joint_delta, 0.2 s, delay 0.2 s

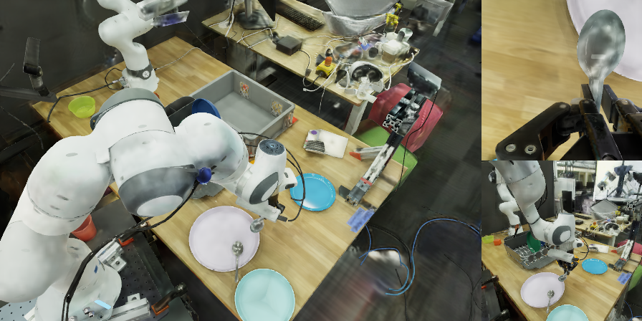R joints -34 38 24 -121 -33 152 -10, 552 -76 74, -3 -2 -100, -40 91 -1, 16. Camera 156 -480 1048, 38 51 -77, 81 -59 0

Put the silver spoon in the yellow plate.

R615599515680500390511485
